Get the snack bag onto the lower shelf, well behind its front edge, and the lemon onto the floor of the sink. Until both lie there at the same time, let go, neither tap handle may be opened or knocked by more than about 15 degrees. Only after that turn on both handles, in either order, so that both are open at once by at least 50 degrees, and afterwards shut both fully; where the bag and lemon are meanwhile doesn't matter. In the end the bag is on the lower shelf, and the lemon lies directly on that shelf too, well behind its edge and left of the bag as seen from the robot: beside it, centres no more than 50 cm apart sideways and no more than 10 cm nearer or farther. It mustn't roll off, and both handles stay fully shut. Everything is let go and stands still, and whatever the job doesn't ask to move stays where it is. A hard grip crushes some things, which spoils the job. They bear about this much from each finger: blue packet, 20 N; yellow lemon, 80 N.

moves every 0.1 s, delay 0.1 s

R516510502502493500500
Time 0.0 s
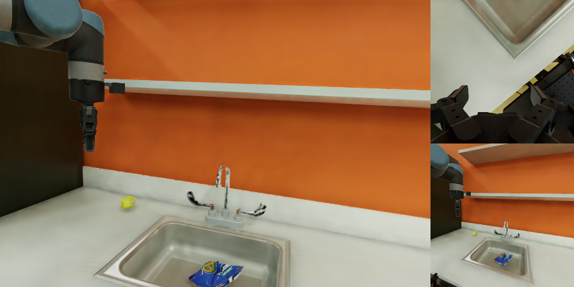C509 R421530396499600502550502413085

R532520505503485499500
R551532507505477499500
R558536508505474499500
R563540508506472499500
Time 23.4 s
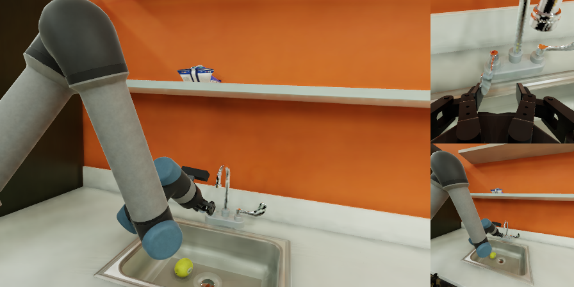C509 R493586445536565567588500453046

R492479482500499499500
R517488490500490500500
R534493495500482500500
R557496499501474500500
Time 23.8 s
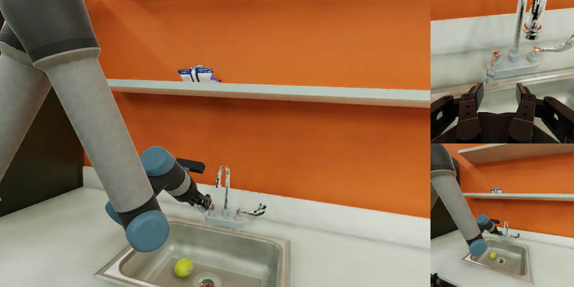C509 R495580439530565570592500461046

R565497500501470500500
R573497500500467500500
R572497500500466499500
R572497499500467499500
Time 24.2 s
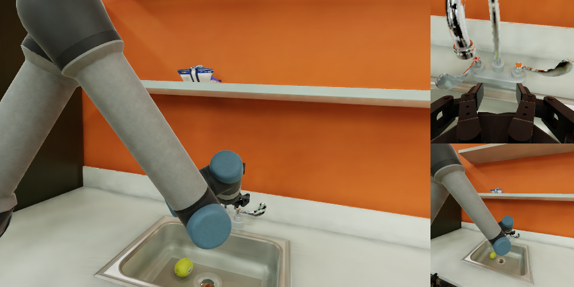C509 R520578440500565576600501499046

R572498499501467499500
R565499500500470500500
R559500501501472499500
R537508507500481500500
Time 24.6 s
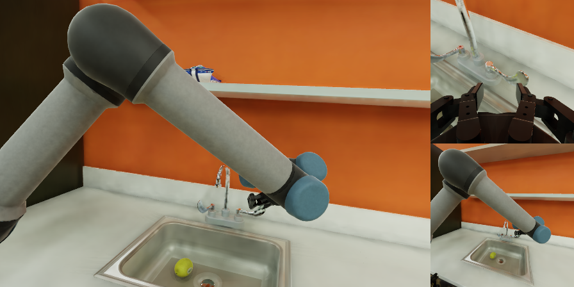C509 R541578440474564572594500534046

R520514513500488499500
R500521519500495500500
R493522522
R488521517500502501500
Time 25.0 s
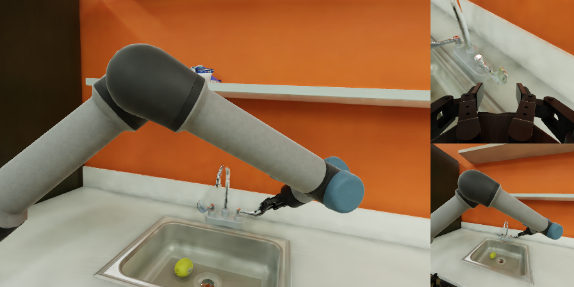C509 R547583446464564567588499548046

R487518512500504501500
R482512495500512501500
R478505483500518500500
R471499475500524500500
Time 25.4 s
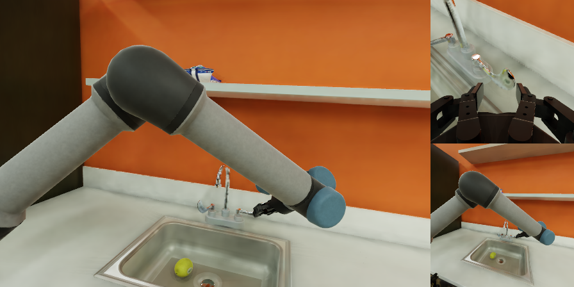C509 R543588447470564570592500540046

R468498477500525500500
R463498484500525500500
R461498488500525500500
R462498496500524500500
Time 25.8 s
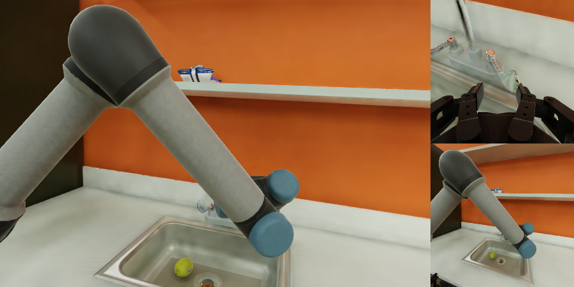C509 R529588439496565576600500505046

R463499500501523501500
R477499502500514501500
R489499501500505500500
hold
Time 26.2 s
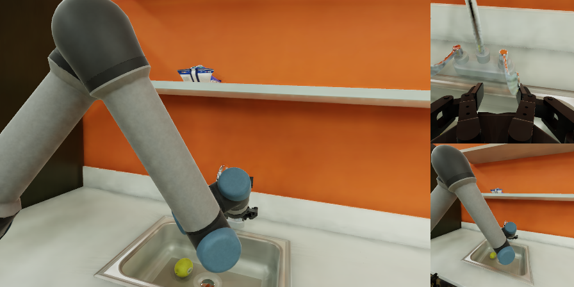C509 R520588438511565576599500485046

hold
hold
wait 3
R522499496500494500500
R544498493500487500500
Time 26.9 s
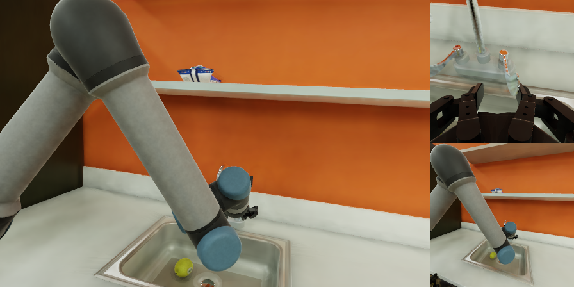C509 R521588439510565576599500487046

R551498497501481500500
R541499503501479500500
R533501511500479500500
R534501515500478500500
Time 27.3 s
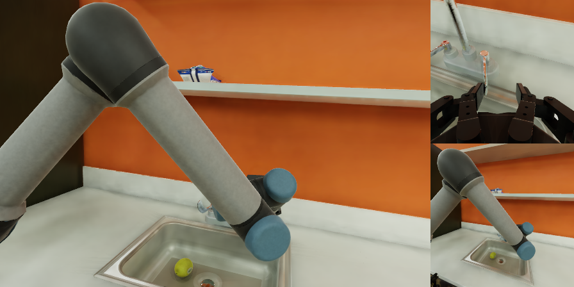C509 R538587439490564576599500513046

R529502519500480500500
R525502520500482500500
R517503518500486500500
R514503516500488500500
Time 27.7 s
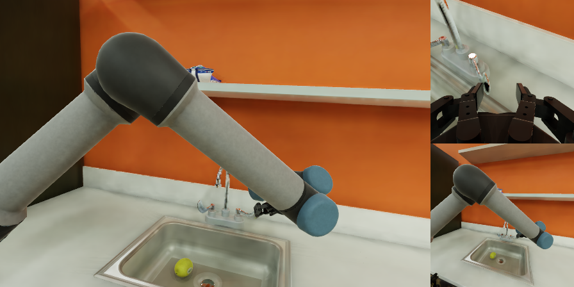C509 R546587445474564572594500533046

R509503512500490500500
R507503511500492500500
R504504507500495500500
R503504505500497500500
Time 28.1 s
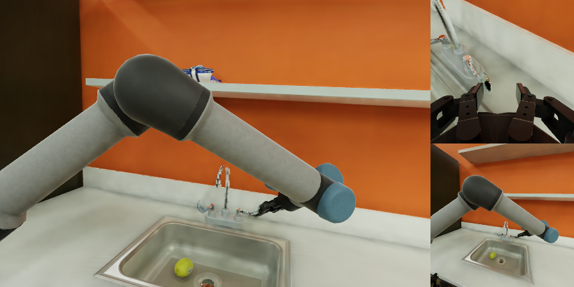C509 R549586450466564569590500544046

R502504503
R502503502
R501504501
R500504500
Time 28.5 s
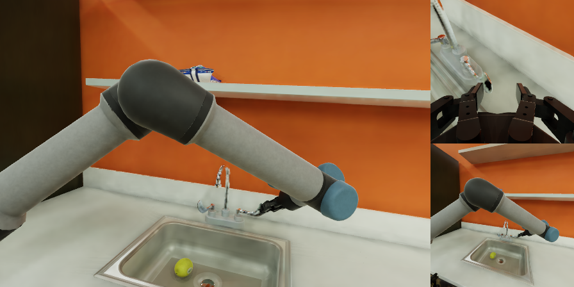C509 R550586451465564568589499546046

R500504500
R500504500
R500504500
R500503500
hold
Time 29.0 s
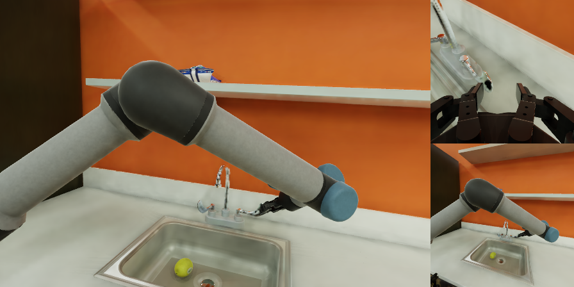C509 R550587451465564568589500546046

hold
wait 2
R501500501500498500500
hold
R501495491500502500500
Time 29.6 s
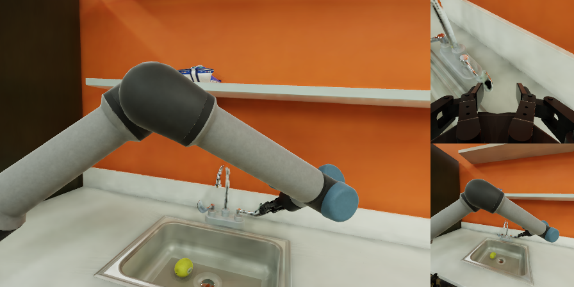C509 R550587451464564568588500547046

R500490479500506500500
R504479470500506500500
R508472468500503500500
R497475476500506500500
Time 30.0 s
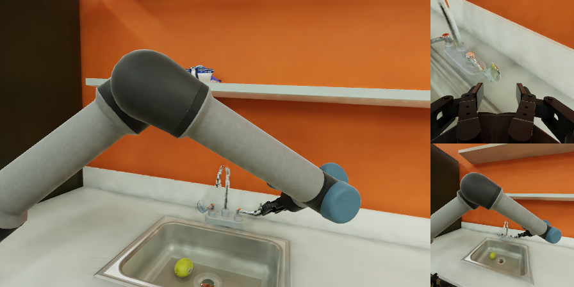C509 R551582443468564569591500542046

R482483484500511500500
R456491494500520500500
R442494497500525499500
R429496499500529500500
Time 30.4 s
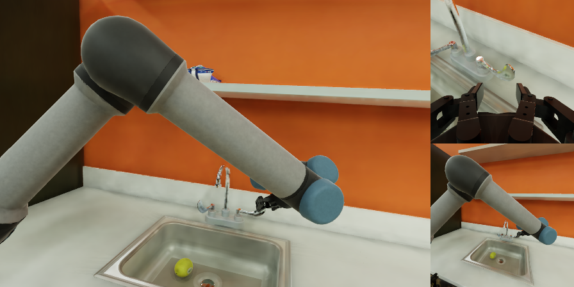C509 R538579439483565574598501522046

R429496500501530500500
R427497500501530500500
R427498500500530500500
R427497499500530500500
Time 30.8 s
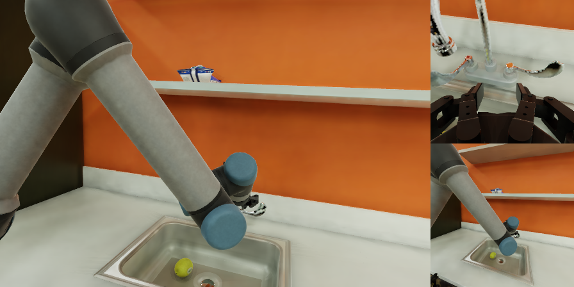C509 R515579439509564576599500488046

R428498499500530500500
R441500502500525500500
R454503504500520500500
R480510512500511500500
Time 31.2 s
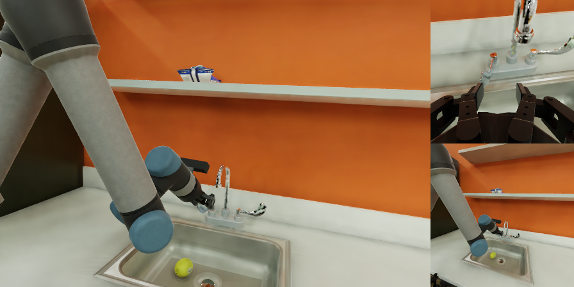C509 R490579439536564567588500452046

R495518518500506500500
R510523523
R512523523
R488513530500510500500
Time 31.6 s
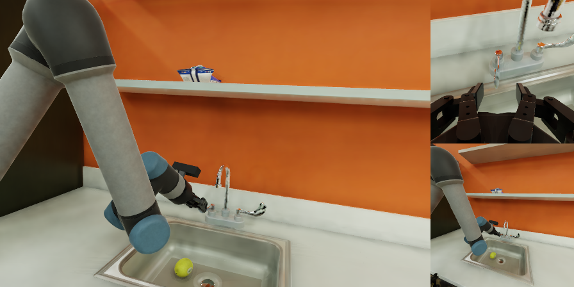C509 R489585445540564565585501447046

R460505538500519500500
R455499539500525500500
R472500535499523500500
R488500531499520500500
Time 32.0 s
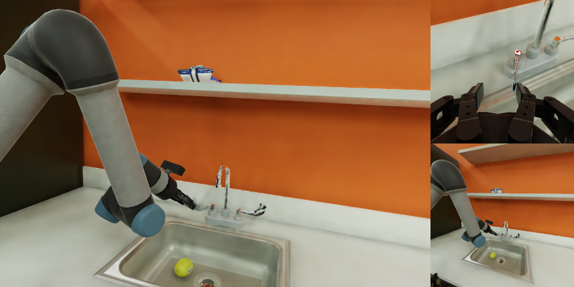C509 R478587457554564555571501430046

R491500530499517500500
R495500525500514500500
R497500522500512500500
R500501516500509500500
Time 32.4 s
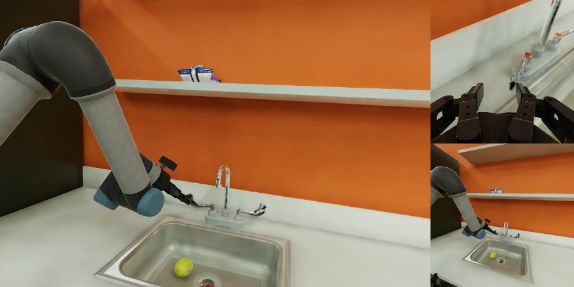C509 R475587468565564541553501415046

R501501514499507500500
R501501509499504500500
R500500507499503500500
R500500504
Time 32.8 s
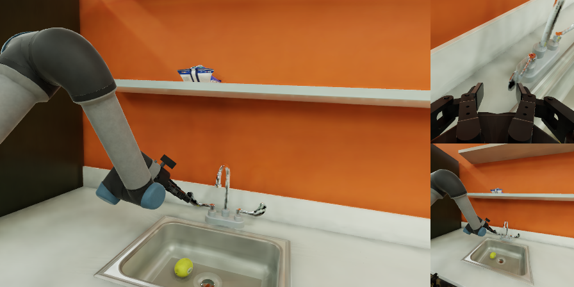C509 R475587472568564536546501411046

R501501504
R501501503
R501501502
hold
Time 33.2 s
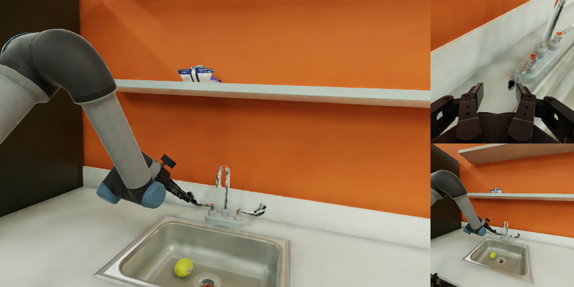C509 R475587472568564535546501411046

hold
hold
hold
hold
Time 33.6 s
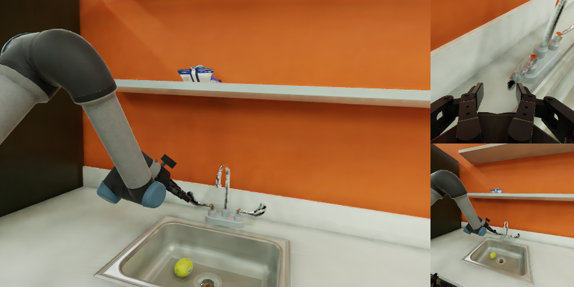C509 R475588473568564535546500411046

hold
R500500501500501500500
R500500502
R493494494500499500500
R486488485500496500500
R477479478500496500500
R474474478500497501500
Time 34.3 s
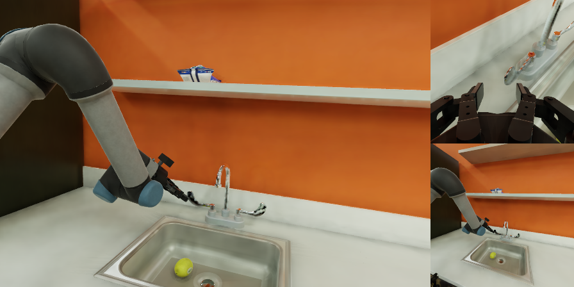C509 R471585469567565537548500412046

R482483471498495502539
R493494464497491503539
R505509448495486504539
R509514439494482505527
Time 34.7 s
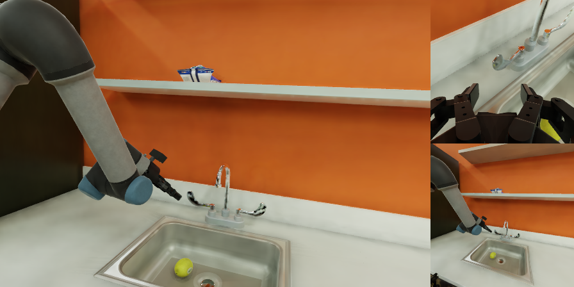C509 R467582456561568541557498418070

R511519431493480506515
R511519431493480507500
R512524434492480507500
R513529438492479507500
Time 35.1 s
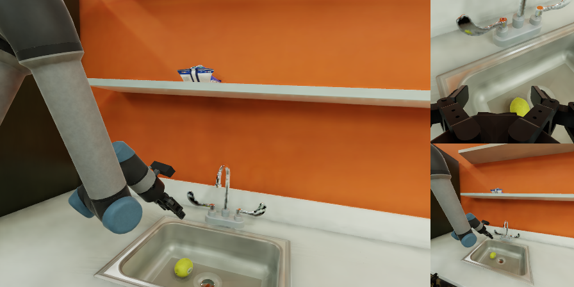C509 R472590432543577547576497435085

R514542455492478507500
R514552468492478507500
R511553487493481506500
R509547496494485505500
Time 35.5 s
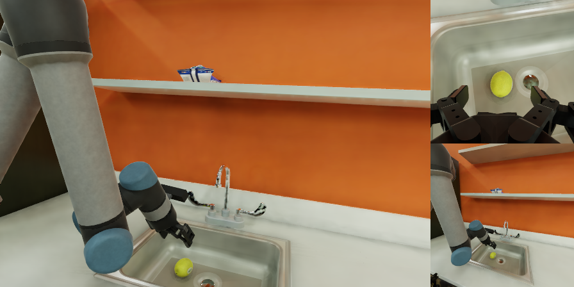C509 R476605419525584548590499455085

R504526502497492503500
R502511501499497501500
hold
hold
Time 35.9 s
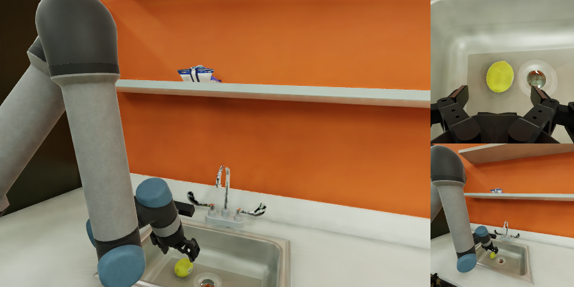C509 R478614419517587547594500465085

hold
hold
R502515508
R504531517
R505537520
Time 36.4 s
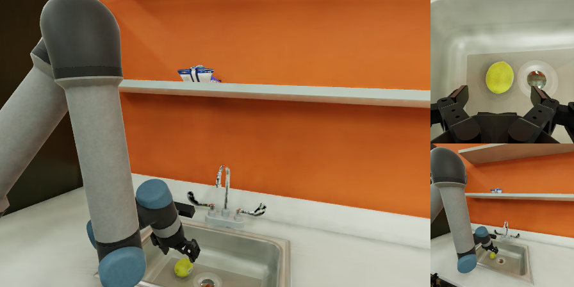C509 R479619422517587547594500465085

R505531516
R505525514
R505525514
R503516509500500500460
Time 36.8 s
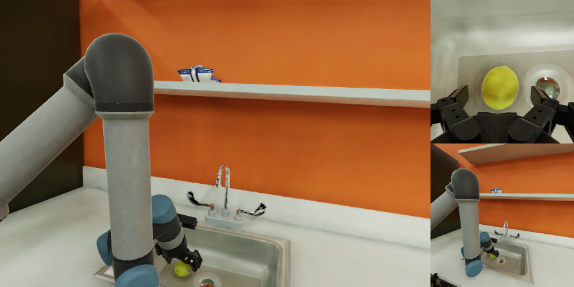C509 R480629427517587547594500465085

R502508504500500500460
R500501500500500500460
R500500500500500500465
R500500500500500500480
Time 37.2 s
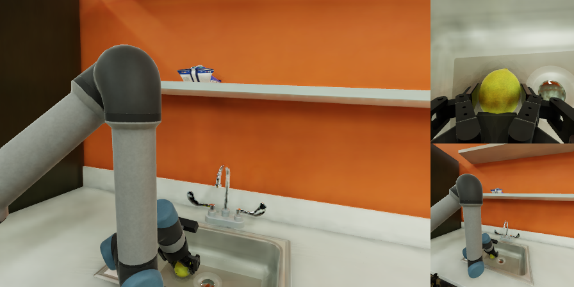C509 R481631428517587547594501465049

R500500500500500500486
R499485496500500499486
R497470493500500499486
R496458489
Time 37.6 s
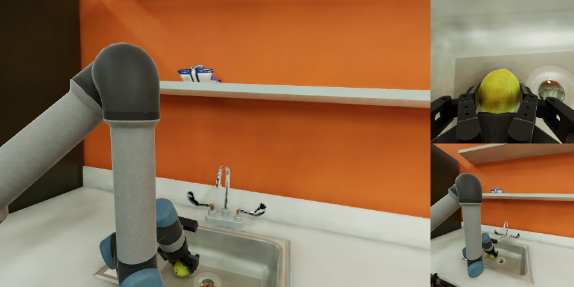C509 R480627427518586547594500465049

R496458488
R497473491
R499487496
hold
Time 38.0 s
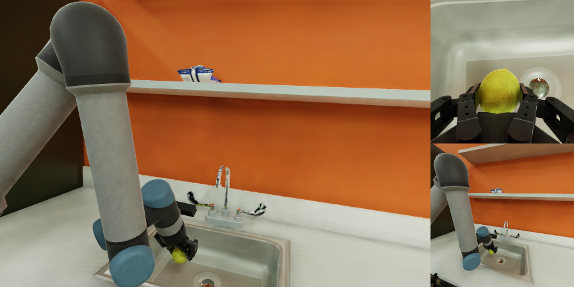C509 R479616424518586547594500465049

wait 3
R500481500
R499462499
R498439499
R496431499500499500490
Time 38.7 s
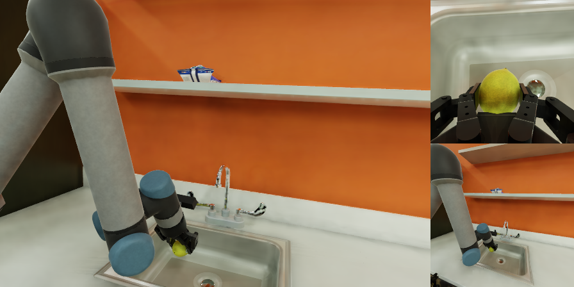C509 R479608424518586547594500465049

R491426501
R486427503
R481427506500499500490
R480428507
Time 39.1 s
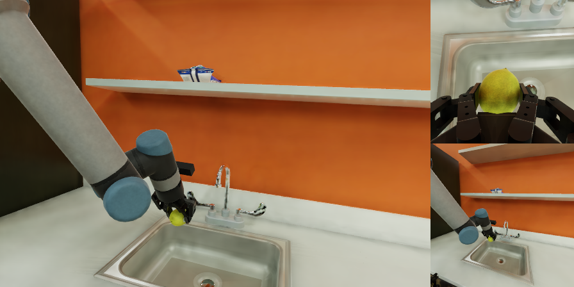C509 R475582424517587547594500466049

R479428508500498499490
R479428507
R478427507
R478428507
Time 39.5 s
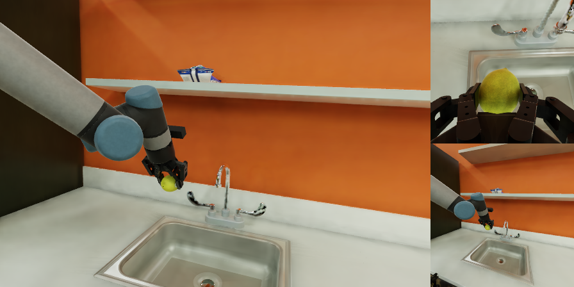C509 R467556426516587547595500468049

R479428507500499500490
R479428507
R479427507
R478428507500499500490
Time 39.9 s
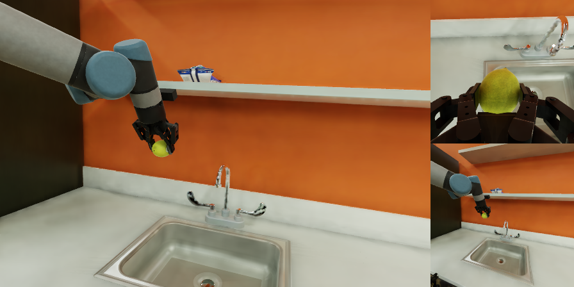C509 R459531429515587547595500468050

R478428507
R478428507
R478428507
R478428507500499499490
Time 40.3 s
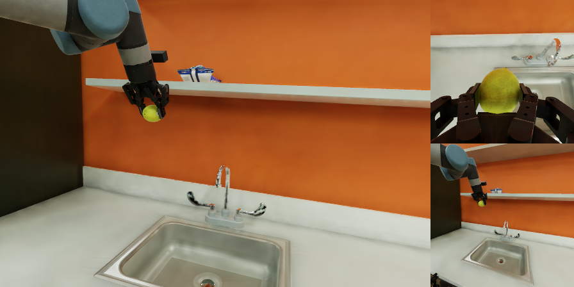C509 R450502432515587547595501469050

R478428507
R478428507
R480435517500499500490
R482442526
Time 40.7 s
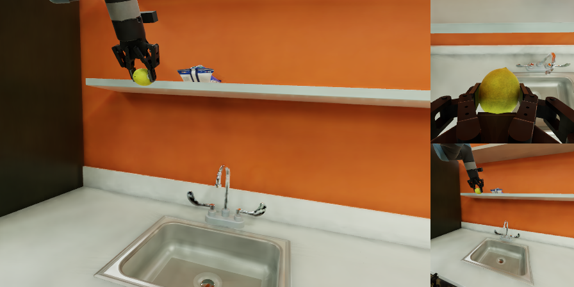C509 R443479434515587548596500471050

R488459544
R493472555
R498490568
R501498572
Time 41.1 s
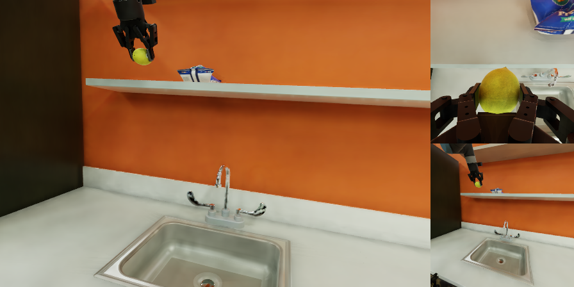C509 R439464453514587548596500471050

R503504574
R503503574
R503504568
R502505562
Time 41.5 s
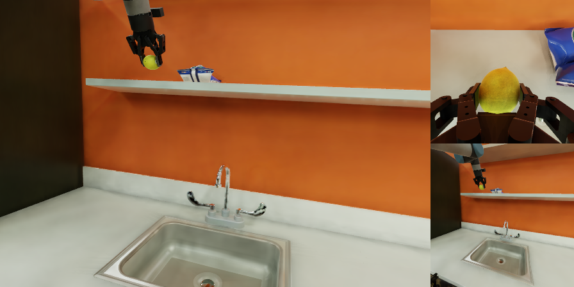C509 R440465479514587548596500471050

R502510541
R501513526
R501516512
R501517510
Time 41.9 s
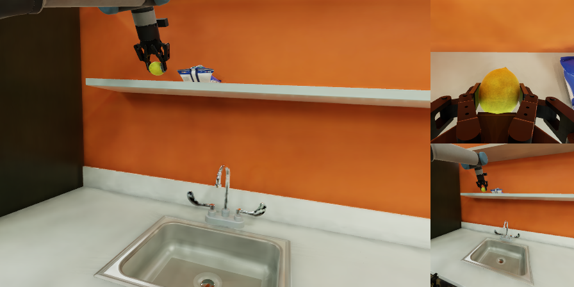C509 R440469490514587548596500471050

R501520506
R501521505
R501514503
R500506502
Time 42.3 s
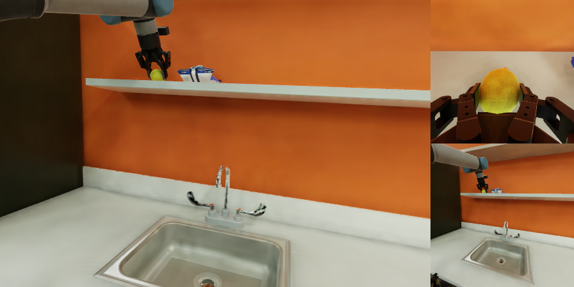C509 R441476492514587548596500471050

hold
hold
hold
R500500500500500500529
R500500500500500500529
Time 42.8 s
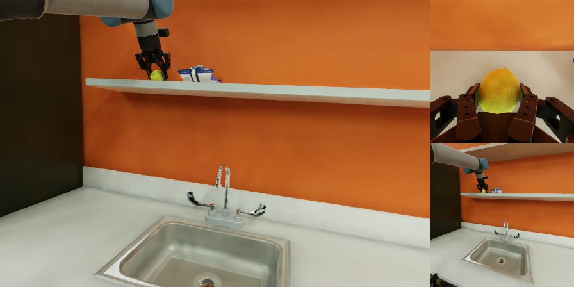C509 R441476493514587548596500471050

R499488496500500500529
R497477491500500500520
R496471484501500500516
R496473479502501499507
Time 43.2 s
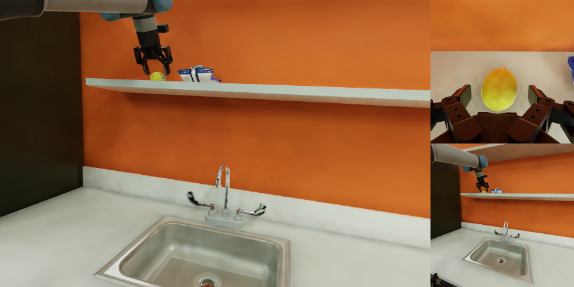C509 R440471491514587547596500471078

R495480465505503498507
R495488454507505497500
R494493441509507497500
R494492436510507496500
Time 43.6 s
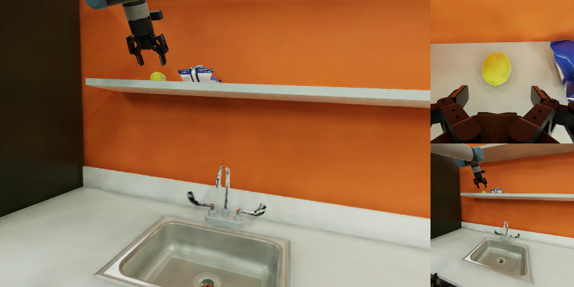C509 R438465475519583553594500466085

R493493433510508496500
R493493433510508496500
R494494444508507497500
R496495453507505497500
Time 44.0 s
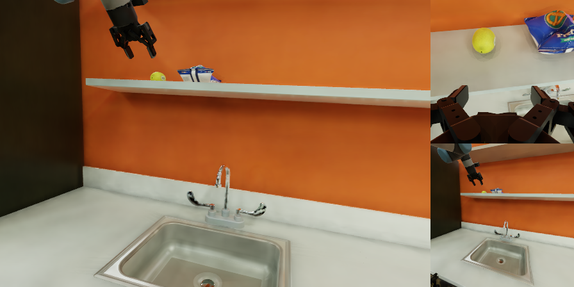C509 R436463455528575560591500458085

R498497475504502499500
R499499489
hold
hold
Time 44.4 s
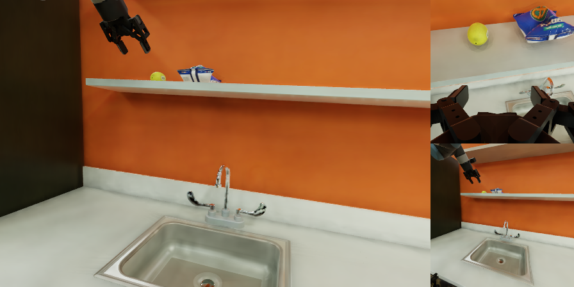C509 R435462446530572562590500456085

hold
hold
hold
hold
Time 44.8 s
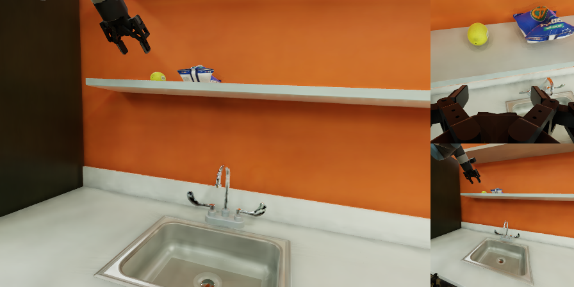C509 R435462446530572562590501456085

hold
hold
hold
hold
